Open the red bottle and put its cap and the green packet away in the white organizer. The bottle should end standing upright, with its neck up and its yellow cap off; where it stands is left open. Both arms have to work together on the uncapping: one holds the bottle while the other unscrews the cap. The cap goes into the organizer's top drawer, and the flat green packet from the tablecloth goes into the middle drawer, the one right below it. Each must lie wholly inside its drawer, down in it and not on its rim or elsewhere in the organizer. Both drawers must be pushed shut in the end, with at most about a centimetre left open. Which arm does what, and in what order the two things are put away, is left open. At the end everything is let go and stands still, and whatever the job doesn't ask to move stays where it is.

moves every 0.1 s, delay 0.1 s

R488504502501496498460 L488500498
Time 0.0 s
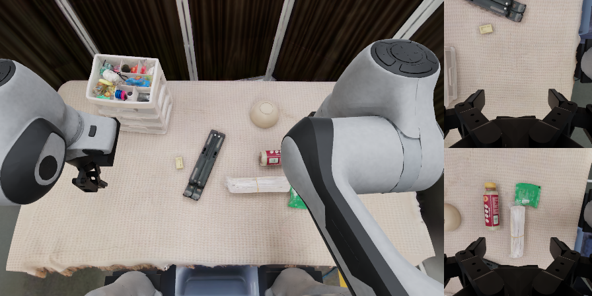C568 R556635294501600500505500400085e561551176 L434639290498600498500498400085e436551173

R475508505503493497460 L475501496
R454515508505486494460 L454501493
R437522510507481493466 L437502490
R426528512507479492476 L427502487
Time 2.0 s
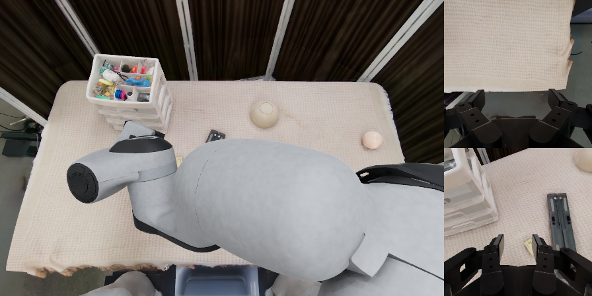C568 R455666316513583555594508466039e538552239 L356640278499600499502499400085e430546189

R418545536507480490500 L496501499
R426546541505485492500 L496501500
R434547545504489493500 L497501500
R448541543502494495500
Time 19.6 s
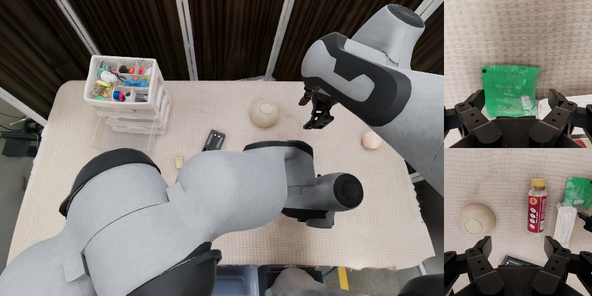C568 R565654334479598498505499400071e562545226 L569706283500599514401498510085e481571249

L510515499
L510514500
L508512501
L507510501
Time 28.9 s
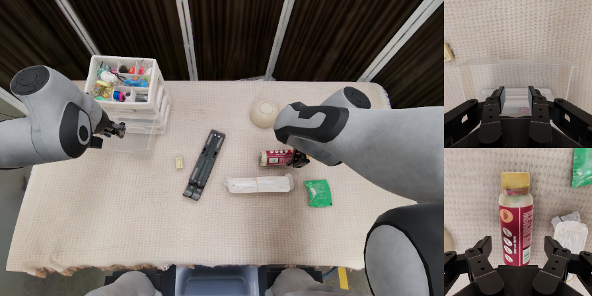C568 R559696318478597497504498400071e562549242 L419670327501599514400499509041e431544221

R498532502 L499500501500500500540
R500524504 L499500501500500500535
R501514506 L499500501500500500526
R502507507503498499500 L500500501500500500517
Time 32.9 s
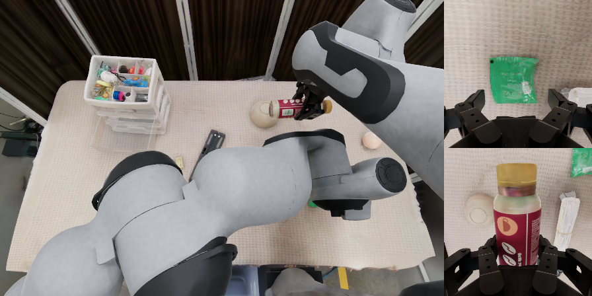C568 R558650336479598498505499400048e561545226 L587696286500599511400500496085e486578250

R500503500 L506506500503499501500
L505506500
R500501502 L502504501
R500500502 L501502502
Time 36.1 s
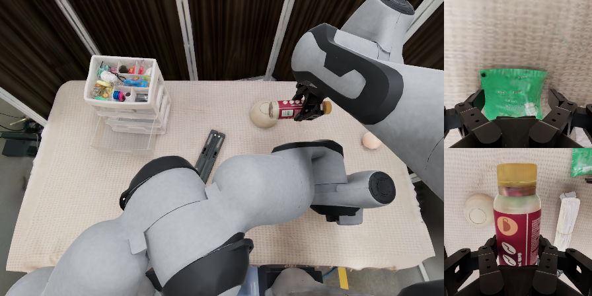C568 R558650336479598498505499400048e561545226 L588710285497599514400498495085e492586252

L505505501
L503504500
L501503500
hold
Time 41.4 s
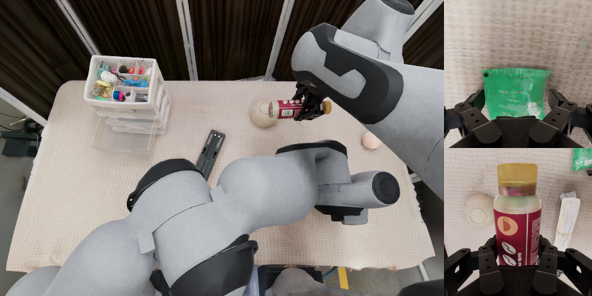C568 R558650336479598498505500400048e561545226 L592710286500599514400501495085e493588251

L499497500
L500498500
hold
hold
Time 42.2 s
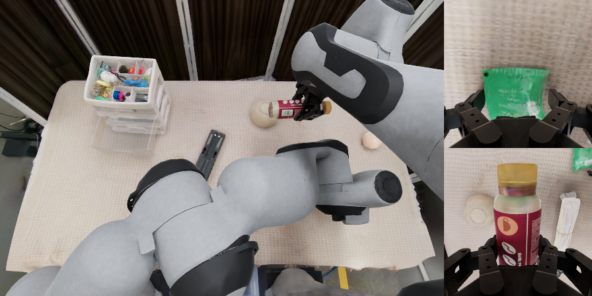C568 R558650336479598498505500400048e561545226 L592709286499599514400500495085e493588251

hold
L498497500
L498495500
L498492502498499503500
L498490503495498507500
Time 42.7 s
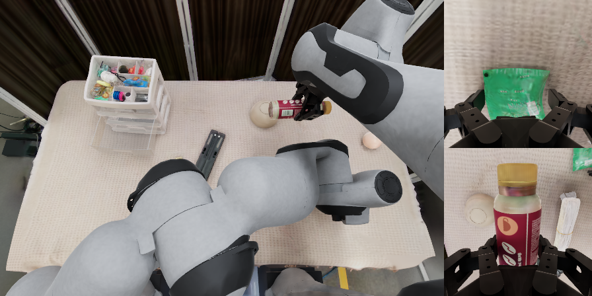C568 R558650336479598498505500400048e561545226 L592709285498599513400499495085e493588251

L499490505493497509500
L502493507492497509500
L507500506494498506500
L510506505496499503500
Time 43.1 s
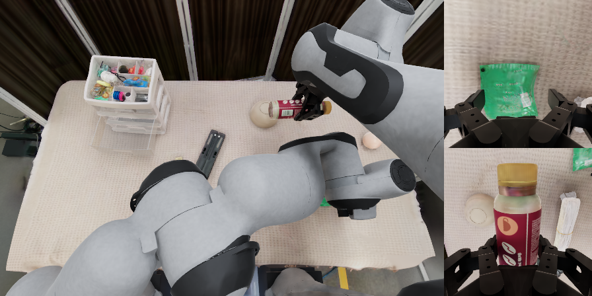C568 R558650336479598498505500400048e561545226 L590704286488599506401488493085e494590252

L510509504
L510509502
L508508502
L506507502
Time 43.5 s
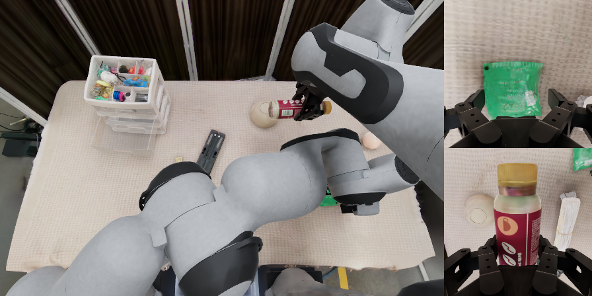C568 R558650336479598498505500400048e561545226 L592705287487599504401487493085e496593252

L505507502
L503508502
L503508502
L503508502
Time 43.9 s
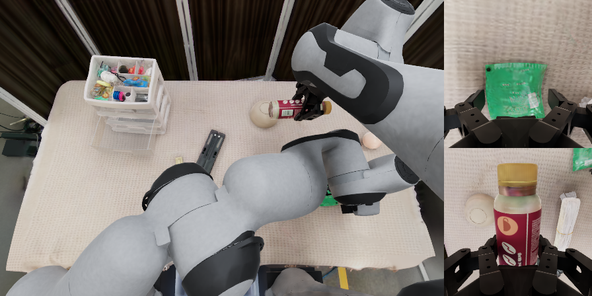C568 R558650336479598498505500400048e561545226 L593707287487599504401487493085e496594252

L503508503
L503508503
L504508503
L504508504
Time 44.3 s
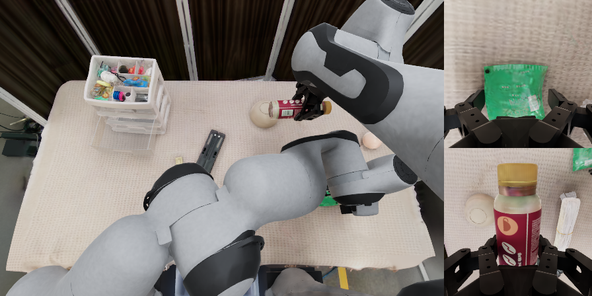C568 R558650336479598498505500400048e561545226 L592708286486599503401487493085e497595253

L504506504
L504505504
L504504504
L504504504
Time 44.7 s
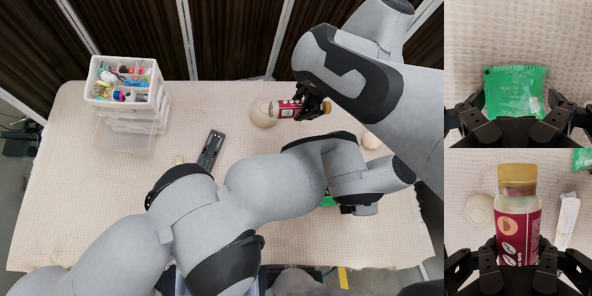C568 R558650336479598498505500400048e561545226 L592709286486599503401487493085e497596253

L504504504
L503504504
L502503504
L502502503
L501501503
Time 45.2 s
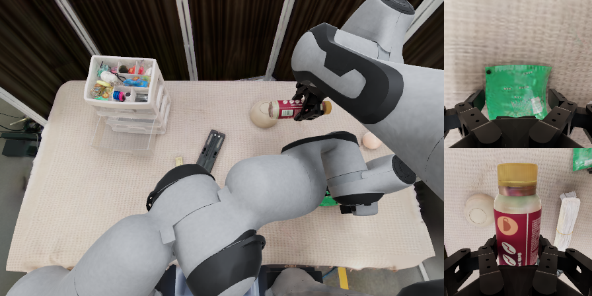C568 R558650336479598498505500400048e561545226 L593709287486599503401487493085e497597253

L501501502
L501501502
hold
hold
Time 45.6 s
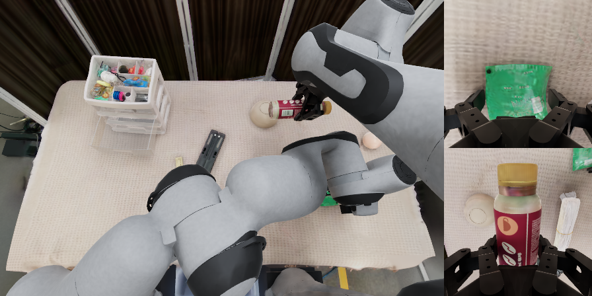C568 R558650336479598498505499400048e561545226 L593709287487599504401487493085e497597252

hold
hold
hold
L499501500500500499500
L499502500500499497500
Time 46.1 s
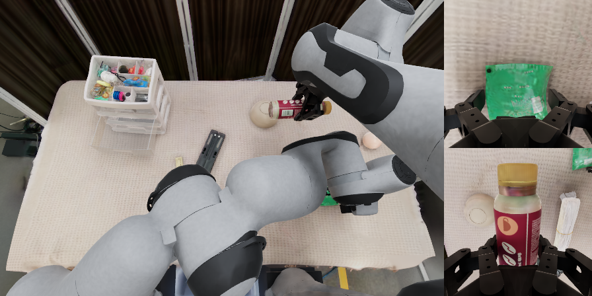C568 R558650336479598498505499400048e561545226 L594710287487599504401488493085e497597252

L499503499500499497500
L497504499500499497500
L496504498500499497500
L495503498500499497500
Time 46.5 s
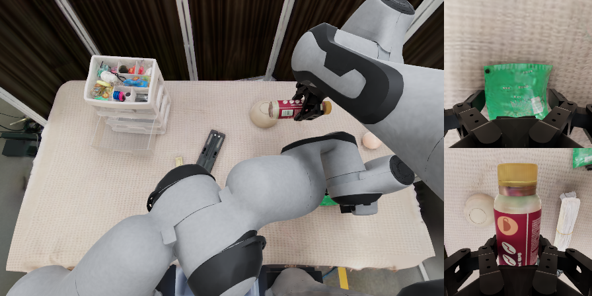C568 R558650336479598498505499400048e561545226 L595711288491599505401491493085e497597253

L493502498
L493500497
L492500497
L492499497
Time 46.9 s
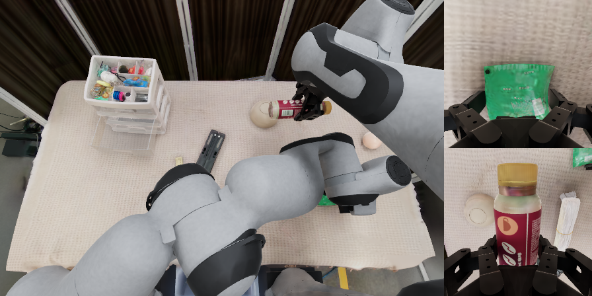C568 R558650336479598498505499400048e561545226 L595711288492600505400493494085e497597253

L492499497
L492499497
L493500497
L494500498
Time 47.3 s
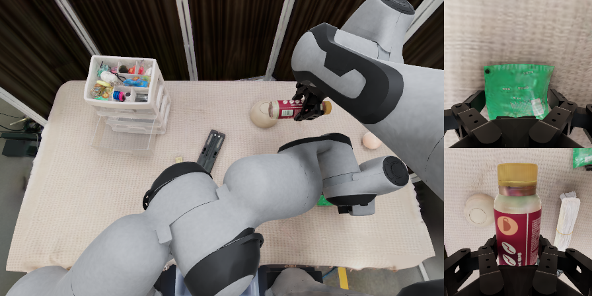C568 R558650336479598498505499400048e561545226 L595711288494600505400494492085e496595253

L495501498
L497502498
L498502499
L498502499
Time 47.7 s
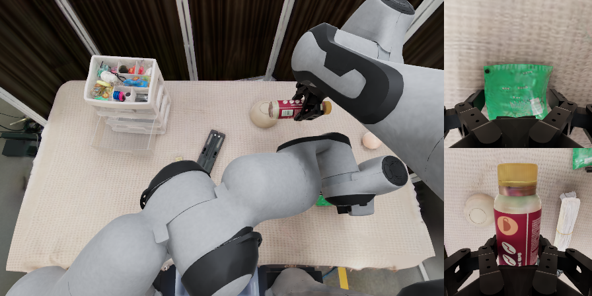C568 R558650336479598498505499400048e561545226 L594710288494600505400494492085e495594253

L498502499
L498502499
L498502499
L498502499
L498502499
L498502499
L498502499
L498502499
L498502499499500501481
L498502499499500501481
L498503499499500501484
L499505499500500501488
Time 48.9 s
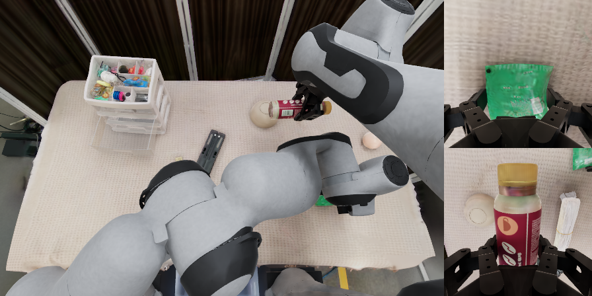C568 R558650336479598498505499400048e561545226 L594710287493600505401494492078e495594253

L499505499500500501488
L499505499500500501488
L499505499
L499505499
L499505499
L499505499
L499505499
L499505499
L499505499
L499505499
L499505499
L499505499
L499505499
L499505499
L499505499
L499505499
L499505499
L499505499
L499505499
L499499499
L499492499
L496482500
L494472501
L481458504
L469445508
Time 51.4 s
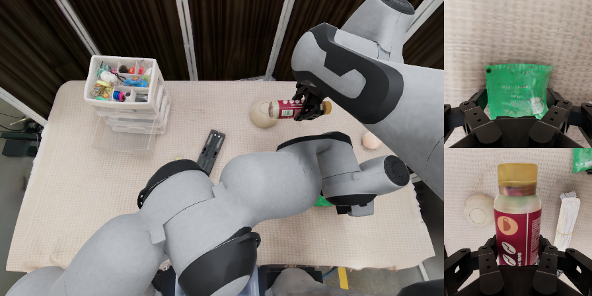C568 R558650336479598498505499400048e561545226 L591708287490599505401491492077e493590253

L454438511
L442436512500502497460
L433443511499503497460
L430450509499504496460
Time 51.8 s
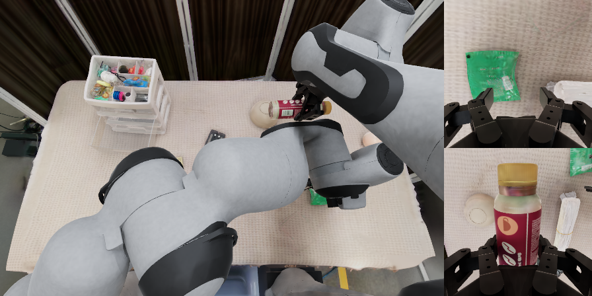C568 R558650336479598498505499400048e561545226 L575694292488599505401488492054e484578253

L500500500500500500460
L500500500500500500460
L519506496500500499465
L519503498500500498475
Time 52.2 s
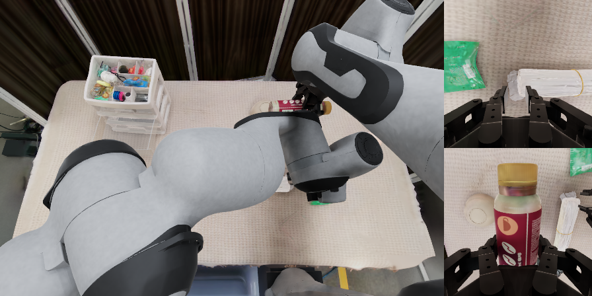C568 R558650336479598498505499400048e561545226 L564691292486599505401486493021e476570252

L518497505501499497484
L518492509501499497493e504505503
L519490510502499496500e503505502
L519490510502499496500
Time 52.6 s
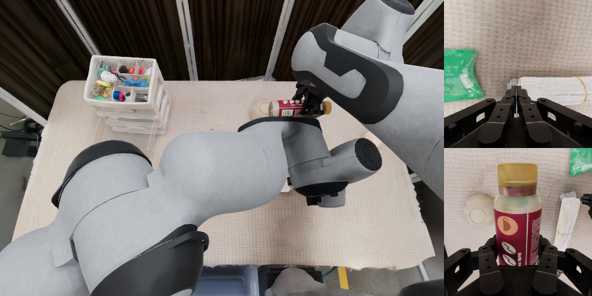C568 R558650336479598498505499400048e561545226 L564694290485599504401485493001e477571252

L517491508501499497500
L514495505
L509499502
L504502499
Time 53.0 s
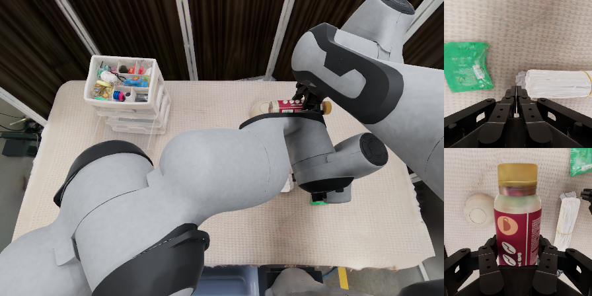C568 R558650336479598498505499400048e561545226 L568691293488599505401488492001e478571252

L500502498
L498501499
L498499500
L498498500
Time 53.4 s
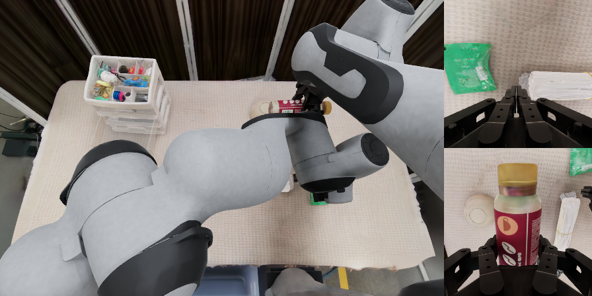C568 R558650336479598498505499400048e561545226 L569692293488599504401488492001e479572253

L499497500
L499498500
L499498500
L498499500
L498499500
L510501498500500499540
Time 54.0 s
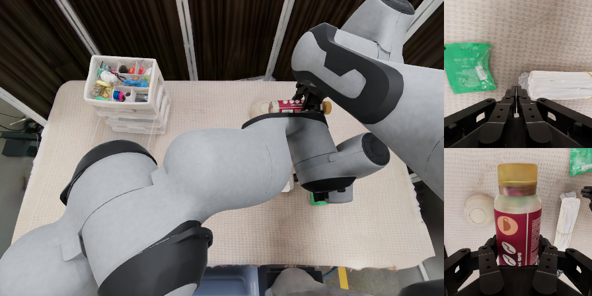C568 R558650336479598498505499400048e561545226 L569692293487599504401488492001e479573253

L521503495499499499540
L534505493498498498540
L543509492496498498540
L547513492495498498540
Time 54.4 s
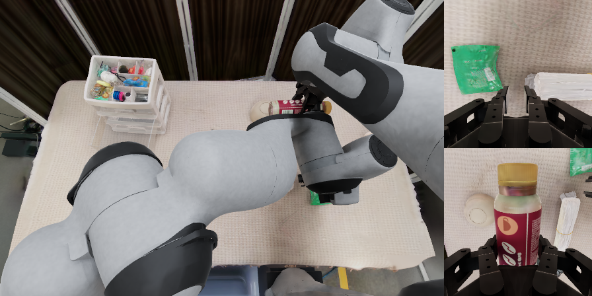C568 R558650336479598498505499400048e561545226 L575691291488599505401489491030e482575253

L549515492495497497540
L542521495495497498540
L534526497495497498537
L523527500496498499528
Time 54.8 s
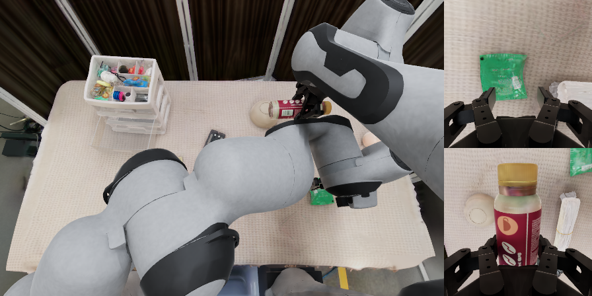C568 R558650336479598498505499400048e561545226 L585694289490599503401490491061e487582254

L516527502497498499519
L510524503498499499510
L507521503
L506514503
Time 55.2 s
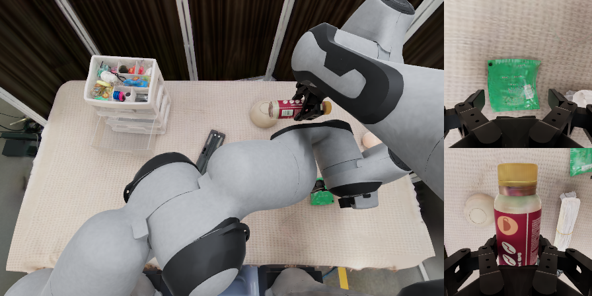C568 R558650336479598498505499400048e561545226 L589701288489599499401489489085e491589255

L507509504
L507505504
L506504504
L506504504
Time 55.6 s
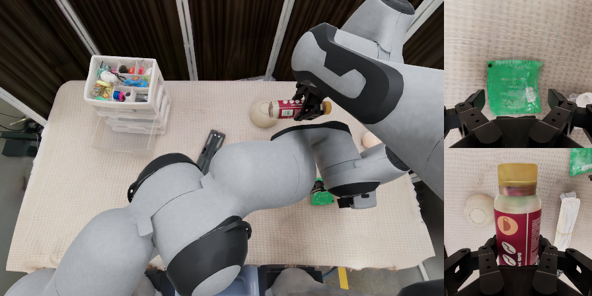C568 R558650336479598498505499400048e561545226 L589702288489599499401489489085e492591256

L505505503
L505505502
L504504501
L504503501
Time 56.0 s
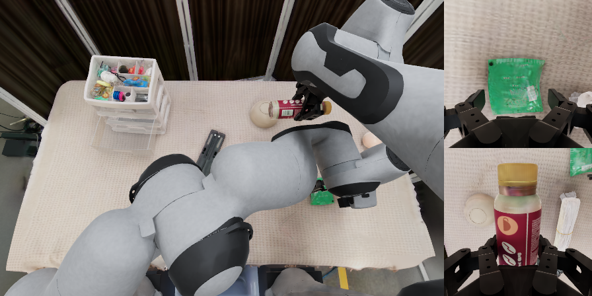C568 R558650336479598498505499400048e561545226 L590703289489599500401489489085e492591255

L503501501
hold
hold
hold
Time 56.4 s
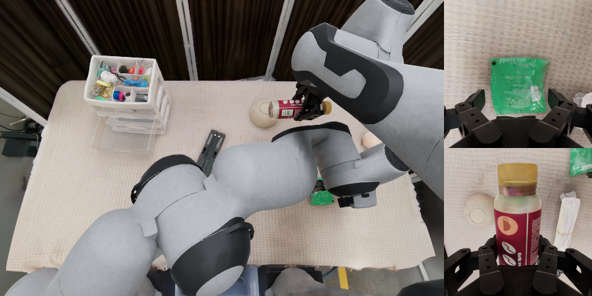C568 R558650336479598498505499400048e561545226 L591704290491600500401491489085e493592256

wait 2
L497502497
L496505496498500500500
L495508495
L494511494
L494511495
L494511495
